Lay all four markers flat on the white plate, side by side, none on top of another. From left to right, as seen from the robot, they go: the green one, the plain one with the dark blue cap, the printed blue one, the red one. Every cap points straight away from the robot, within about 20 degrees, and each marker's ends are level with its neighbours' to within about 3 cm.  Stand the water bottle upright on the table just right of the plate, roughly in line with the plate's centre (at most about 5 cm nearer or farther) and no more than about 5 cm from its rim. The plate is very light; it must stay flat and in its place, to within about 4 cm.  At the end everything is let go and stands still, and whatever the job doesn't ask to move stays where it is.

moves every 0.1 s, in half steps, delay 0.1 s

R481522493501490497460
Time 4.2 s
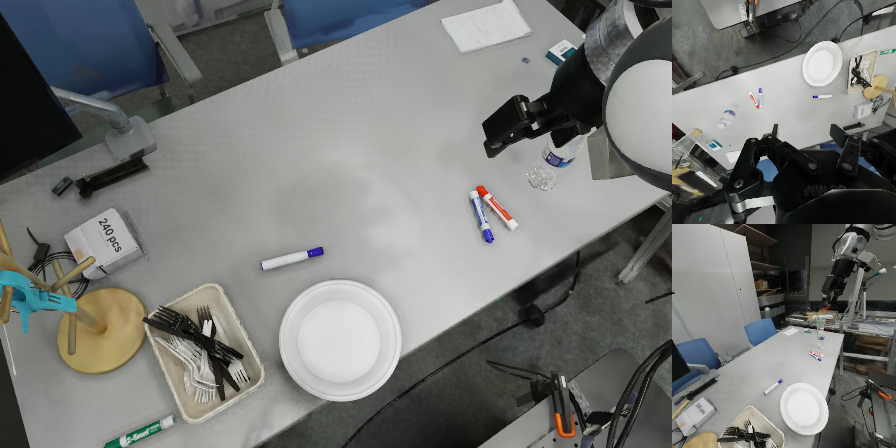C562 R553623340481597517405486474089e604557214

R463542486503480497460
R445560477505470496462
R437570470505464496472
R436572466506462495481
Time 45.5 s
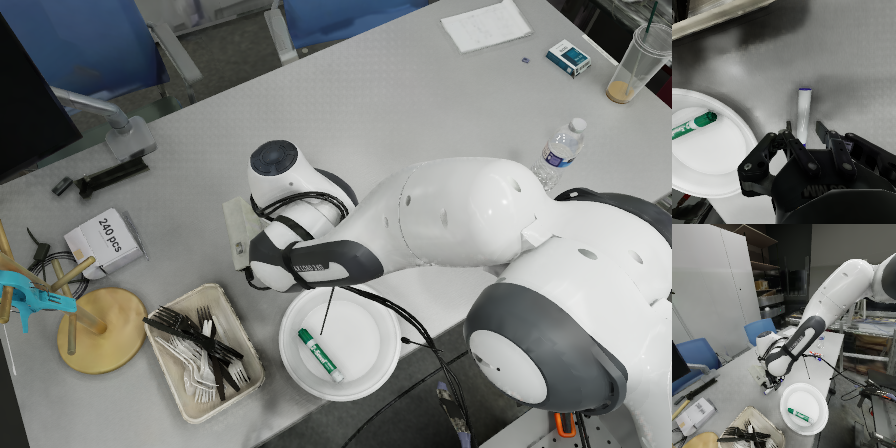C562 R477732352500600500473500596048e550601286

R503498497
R503498497
R503498497
R503498497
R503498497500500500460
R503498497500500500460
R503498497500500500460
R503498497500500500464
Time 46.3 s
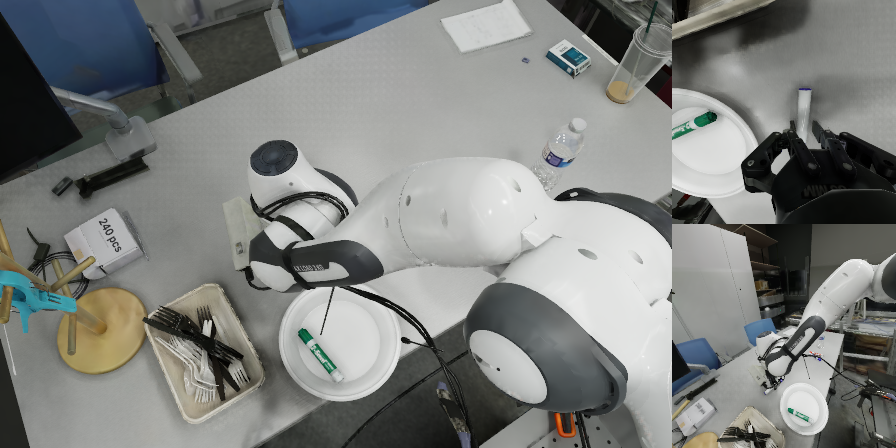C562 R477732352500600500473500596026e550601286

R503498497500500500474
R503496497500500500482
R503496497500500500482
R503496497500500500482
hold
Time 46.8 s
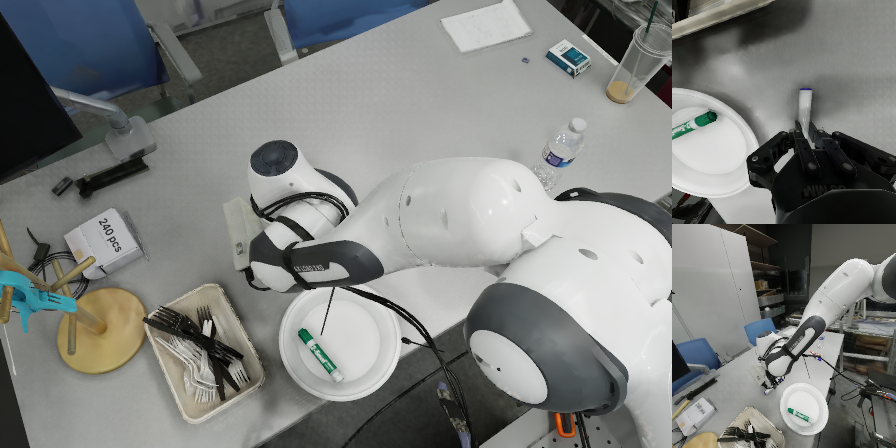C562 R477732352500600500472500596018e550600286

hold
hold
hold
R499472498
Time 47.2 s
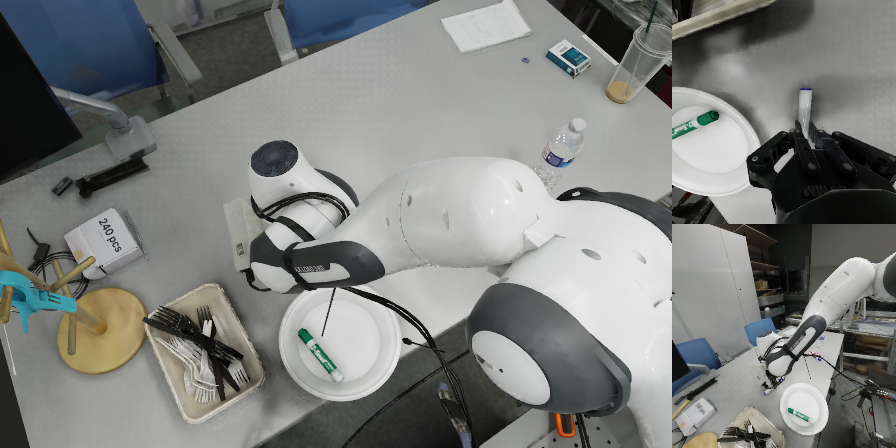C562 R478732352500600500472500596018e550599285

R502446495
R507440486500484500490
R511442475497468499490
R518454463497452497490
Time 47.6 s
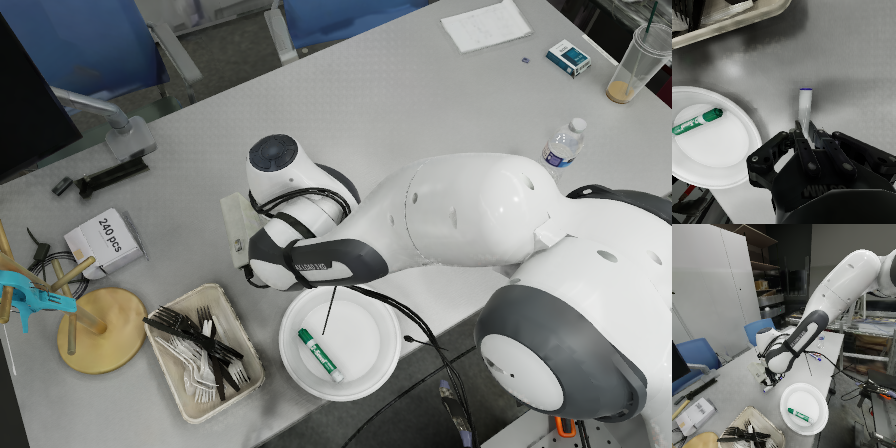C562 R477725352499600502468498595018e552596284

R525466458495444498490
R528474456495440498490
R528478456495440498490
R528480456495438498490
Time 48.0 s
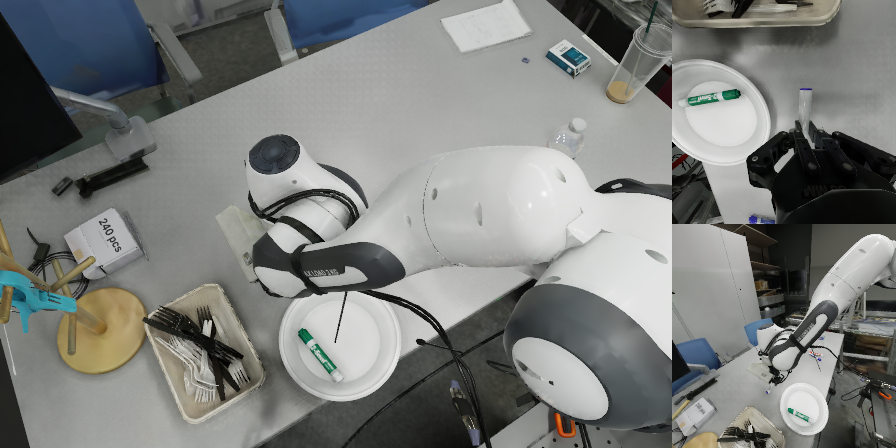C562 R479721346500600501444499583018e555590282

R525482458497438499490
R525482458498438501490
R523484459498438501490
R522486457496438502490
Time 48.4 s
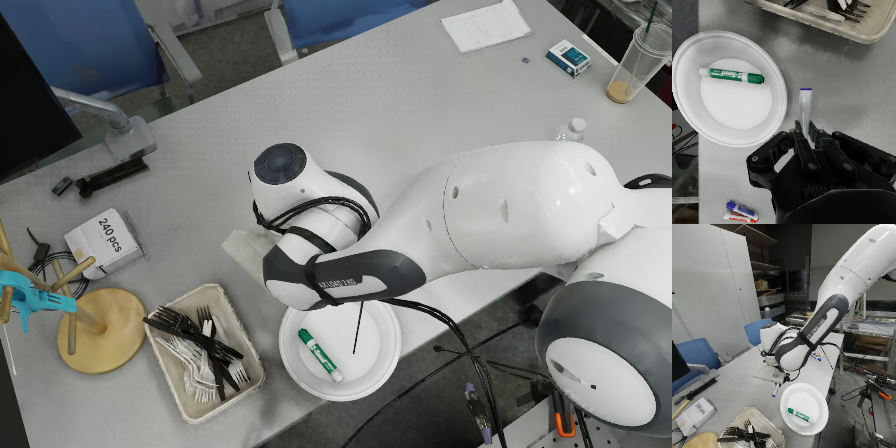C562 R483719340501600501422500563018e559585280

R523486459496438502490
R521488459498438501490
R522488461499438503490
R521490459499438503490
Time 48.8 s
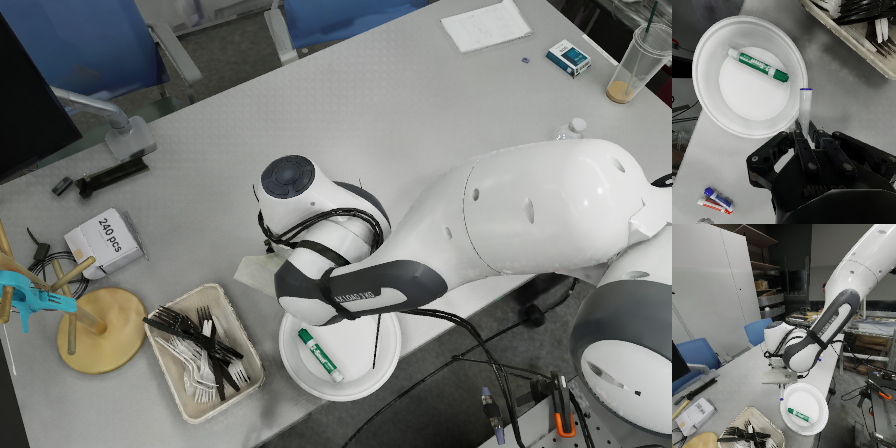C562 R485718334501600500407501538018e563582279

R521490459499438503490
R522492461499438503490
R522492461498438501490
R521492464498438501490
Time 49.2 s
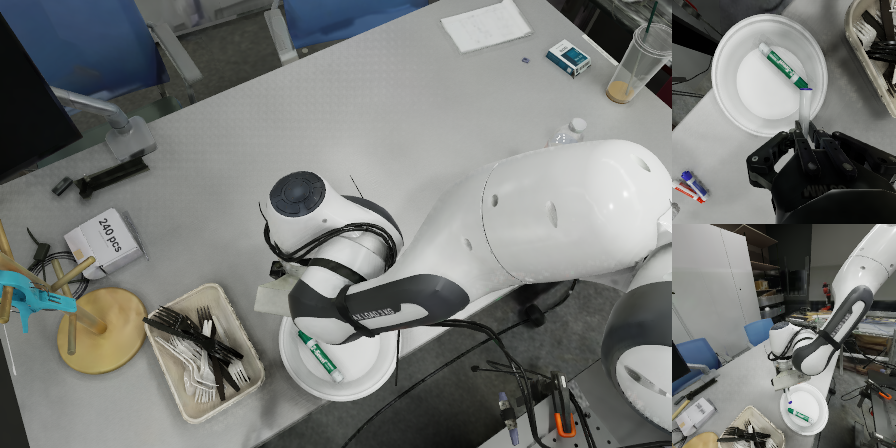C562 R488718327501600500400501509018e566579277

R519492465499438503490
R519492465499438503490
R519494465499438503490
R520496467501438502490
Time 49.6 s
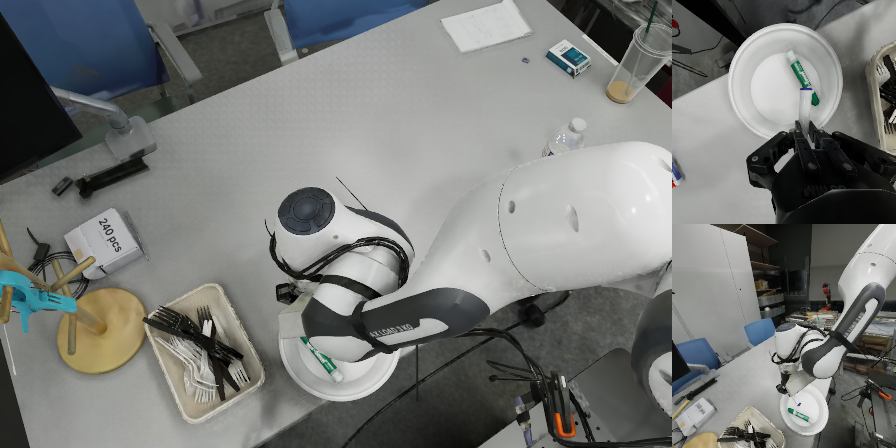C562 R491718321501600499402501480018e569577276

R520496467501438502490
R518498467501438502490
R518498467499438503490
R515502471499452503490
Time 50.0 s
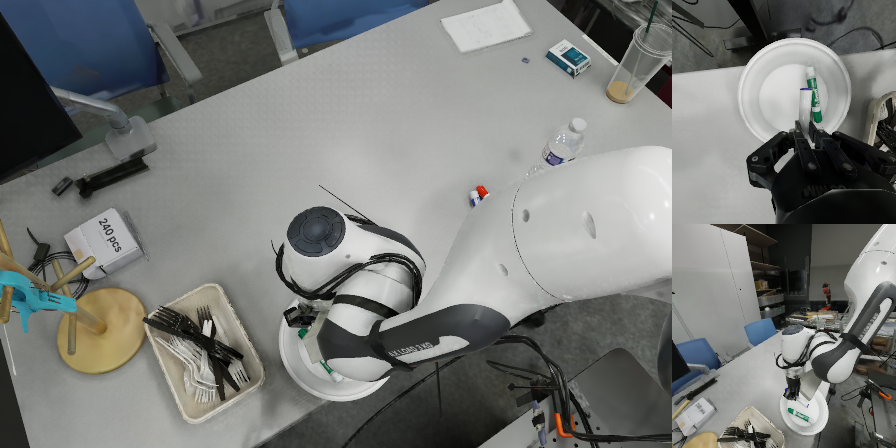C562 R494719314501600500412501452018e571575275

R513506476501468502490
R509508482501478502490
R507506486502484504490
R505504491502488504490
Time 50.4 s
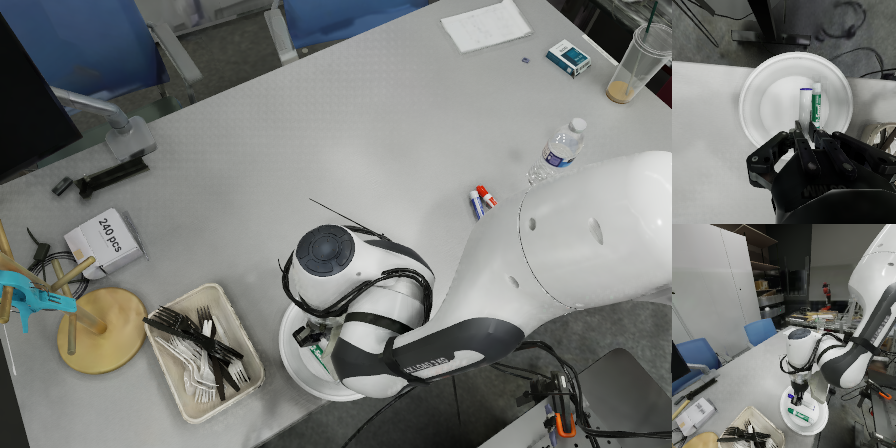C562 R497721309501600499419501441018e572574275

R502502495502490504490
R504502498501490502490
R504502500501492502490
R502500504501492502490
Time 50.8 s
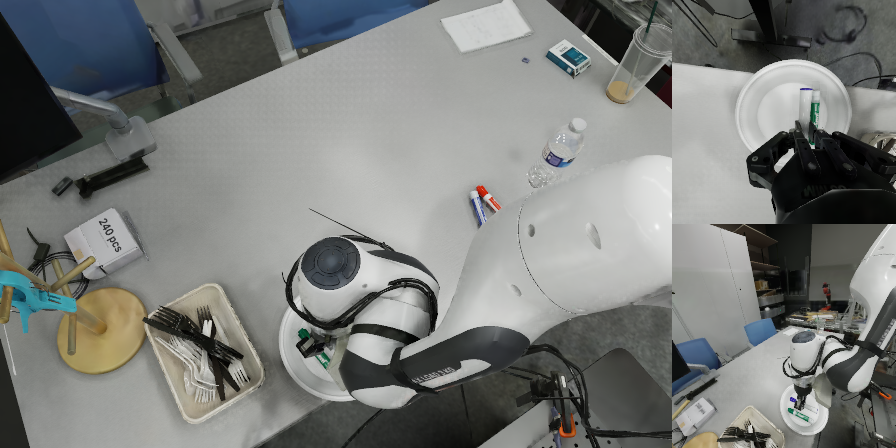C562 R498723307501600499421500439018e572574274

R499498507501494502490
R497496512501494502490
R496494515502494504490
R496494515503494503490
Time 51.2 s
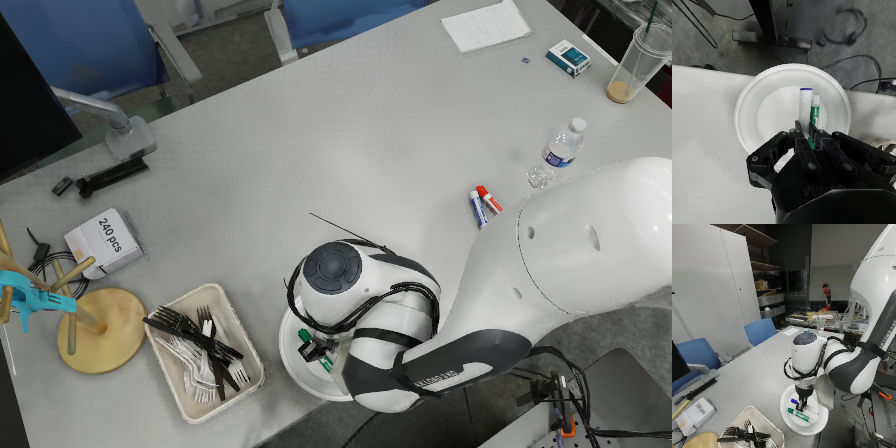C562 R498723306501600499421500438018e572574274

R496494515
R498494514
R498496510
R499498507
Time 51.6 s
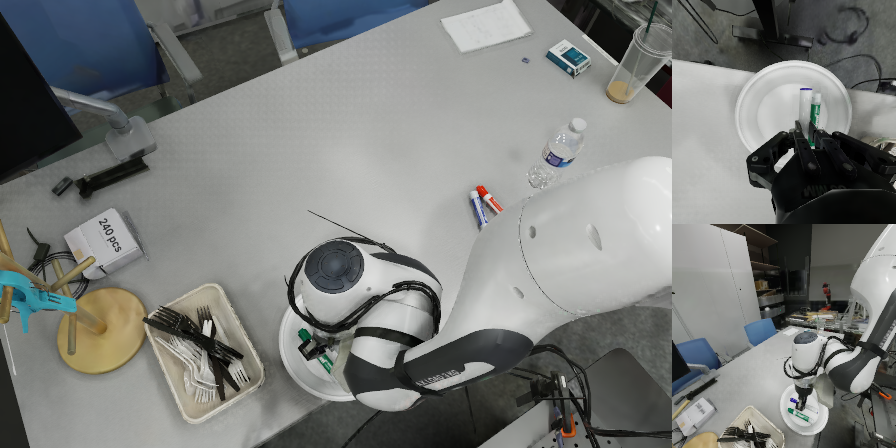C562 R498723307500600500423500436018e572574274

R497500503
hold
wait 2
R496514502
R497526503
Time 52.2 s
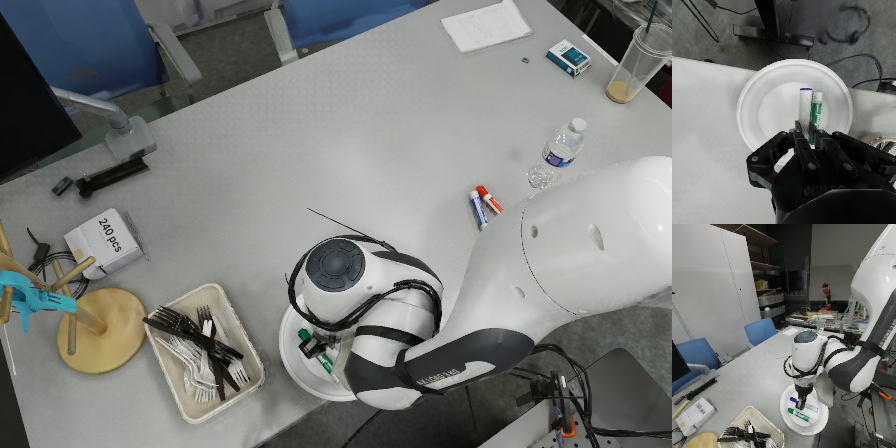C562 R498722308500600501423500436018e572574274

R496534502
R493540499
R489540496
R485538496496506500490
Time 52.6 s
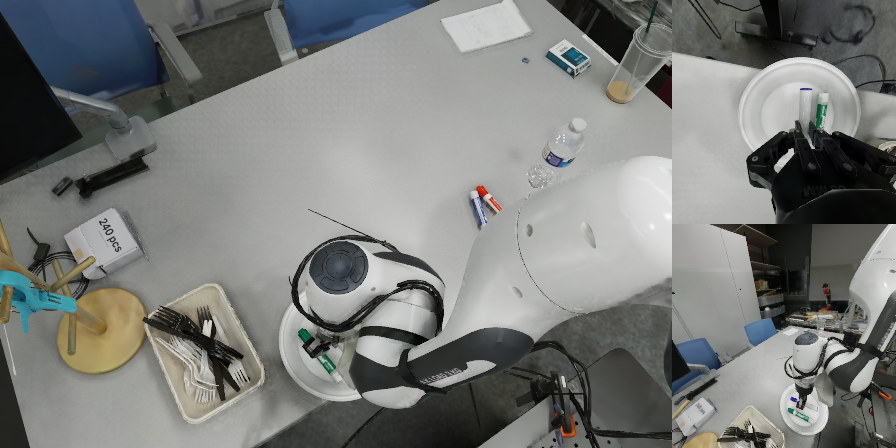C562 R500725309500600501425501434018e571575275

R485536496496506502490
R484534499498506501490
R486534498498506501490
R486528498498508501490
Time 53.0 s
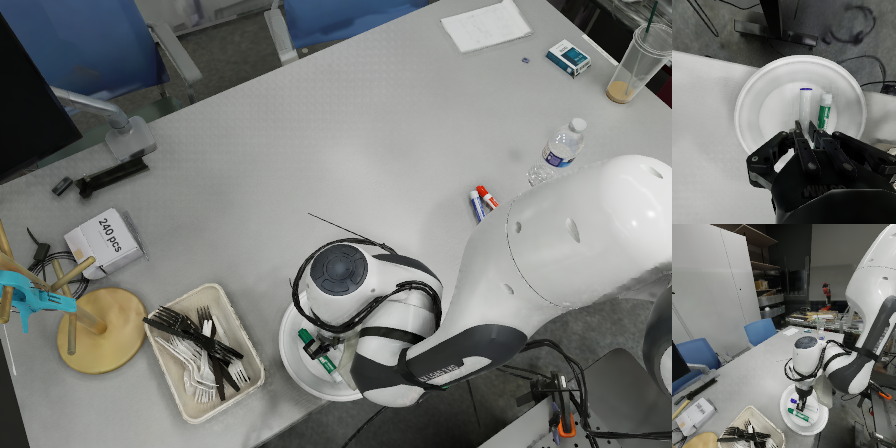C562 R499728309500600501425501434018e570577277

R485522496498508501490
R487516495498508501490
R487514495498506501490
R487514495498506501490
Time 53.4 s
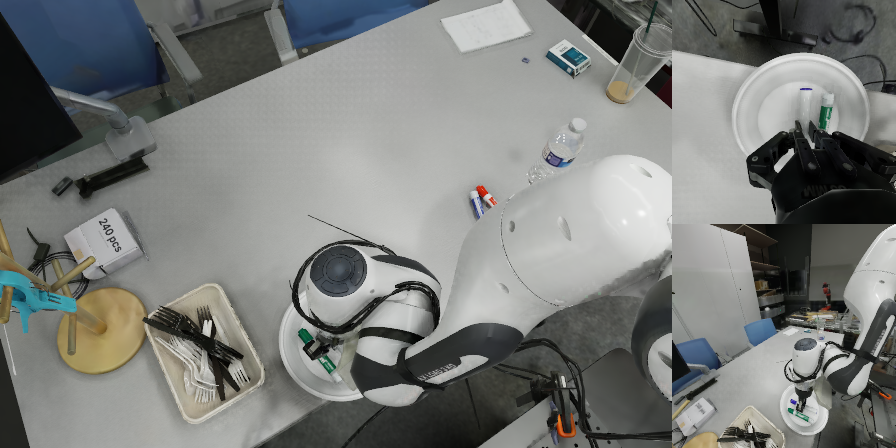C562 R499729309500600501425501434018e569578278

R487514495498506501490
R489512496
R492510497
R496506500
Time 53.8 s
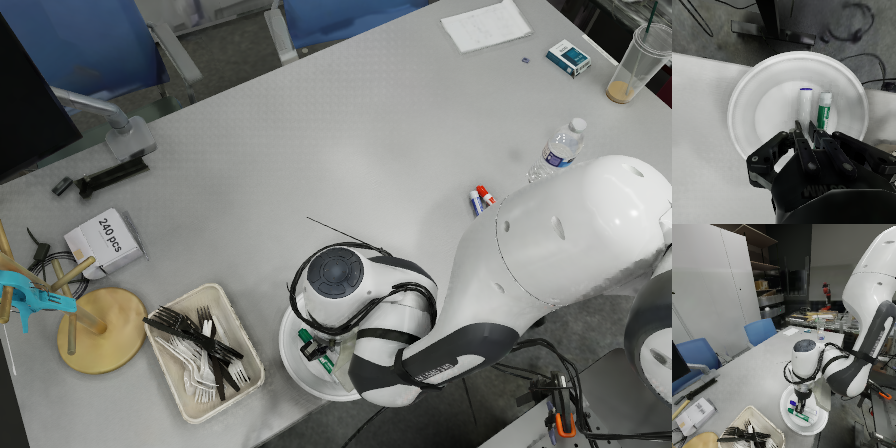C562 R498731308500600500423500436018e569579279

hold
hold
hold
R503496501
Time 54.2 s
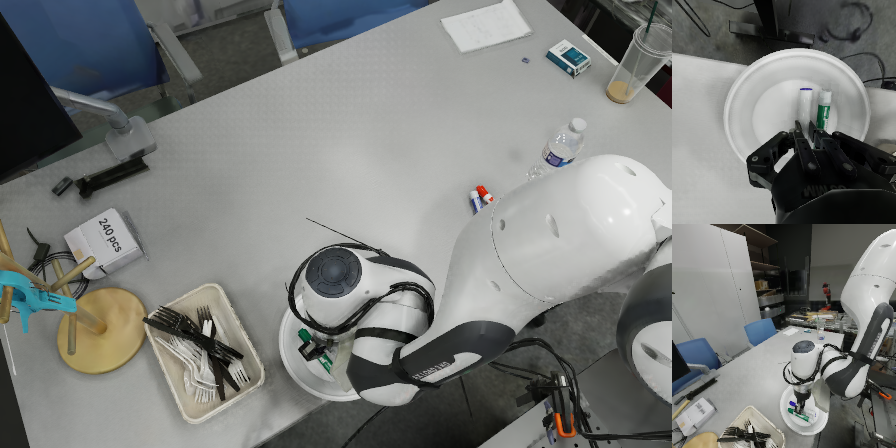C562 R497732308500600500423500437018e569580280

R502496499
R502496499
R502496499
R502496499
R502496499
R502496499
R502496499500500500514
R502496499500500500505
R502496499500500500505
R502498499
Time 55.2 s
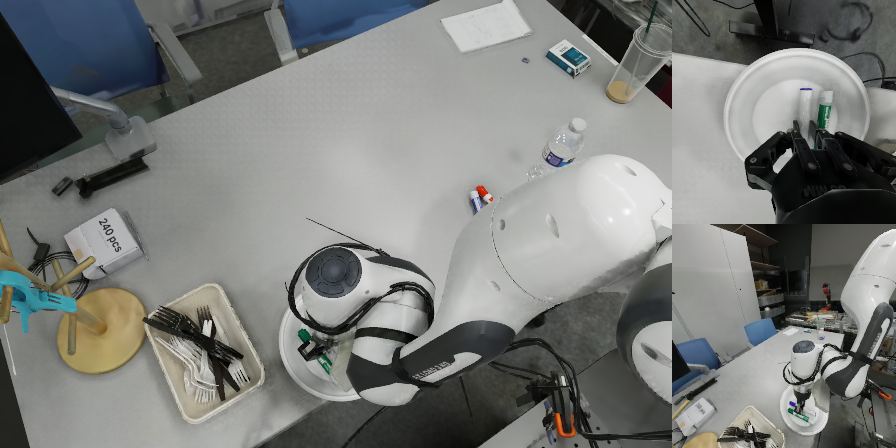C562 R497731308500600500423500437022e569580280

R504498498
R504498498
R504498498
R504500498
R503500497
R503500497
hold
R502472499
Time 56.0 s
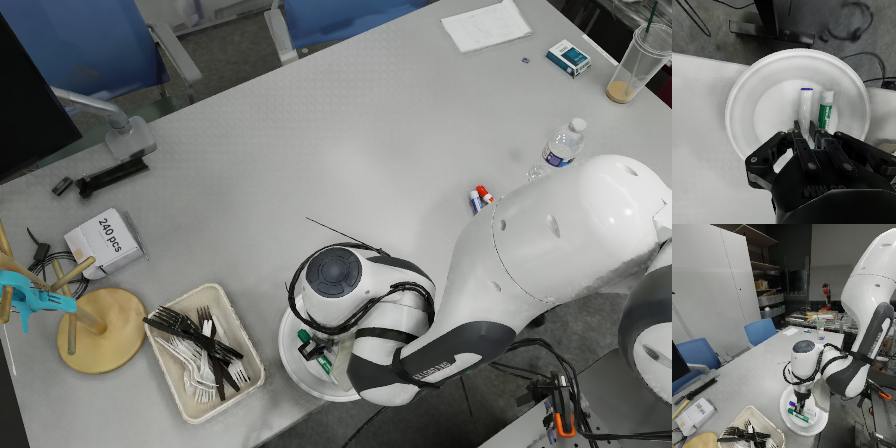C562 R497731308500600500423500437022e569579279

R503444501
R520434515499488498500
R543434526500472496500
R561450536500458496500
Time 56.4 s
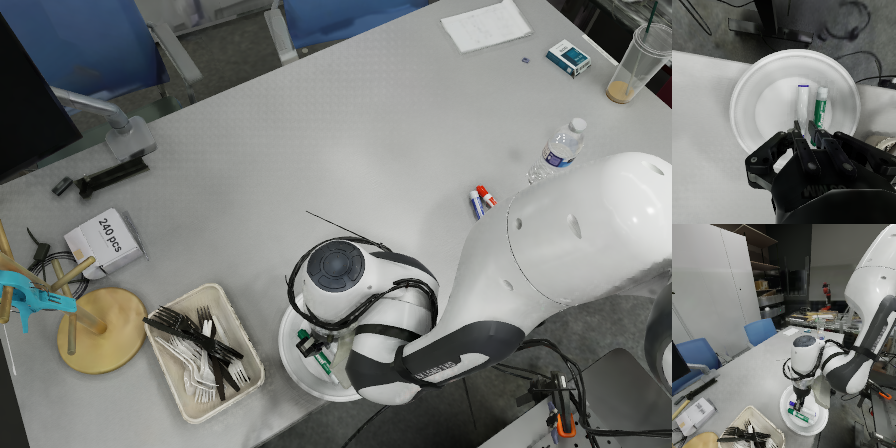C562 R498724310498600501425499434022e573576277

R568466537497450495500
R567480535496446495500
R562486533496444495500
R555488532497442497500
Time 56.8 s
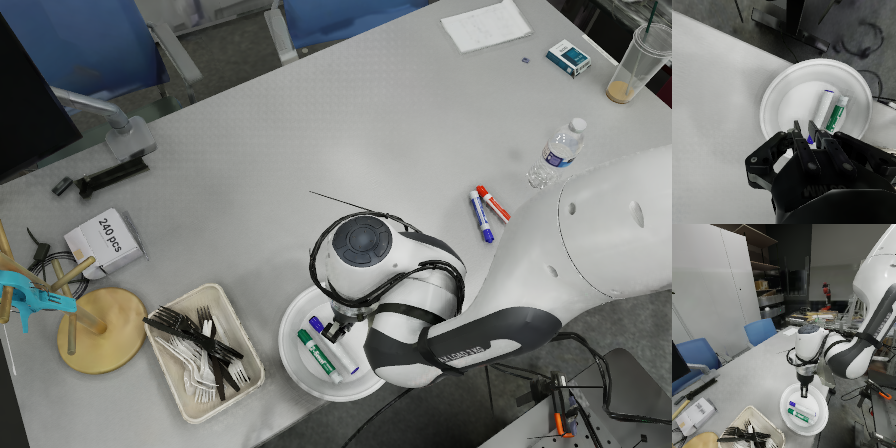C562 R507720317499600502444501417022e580573275

R553488533497442497500
R554488535497440497526
R554488536498440496526
R555490538498440496523
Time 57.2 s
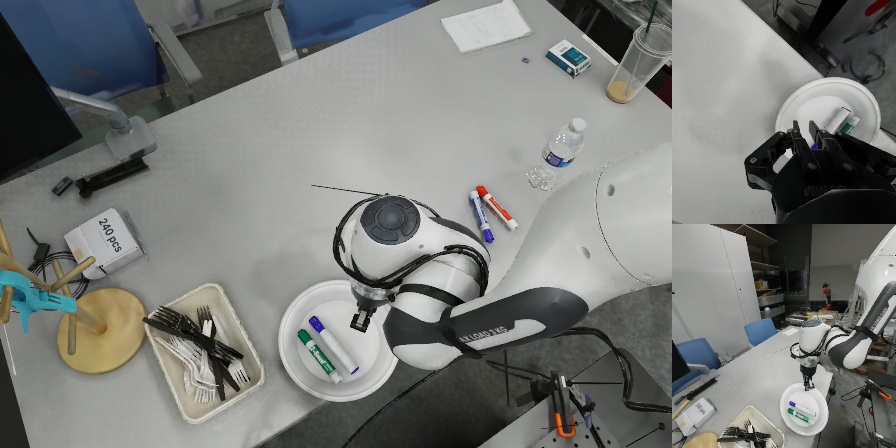C562 R515719322498600501469500405034e586572276

R553490539498440496514
R554492541498438496505
R552492542498438496500
R551494543499438498500
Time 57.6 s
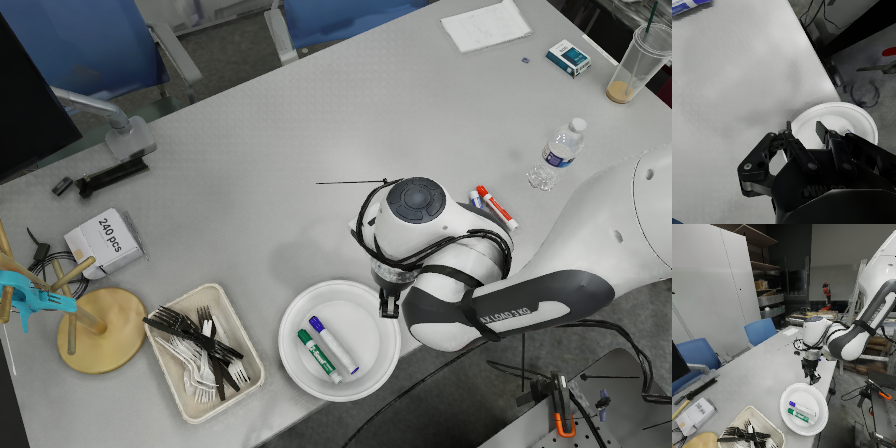C562 R524717328500600501498501400048e592572276

R549496543499440498500
R547498544497440499500
R544502543497440499500
R541502545496438500500
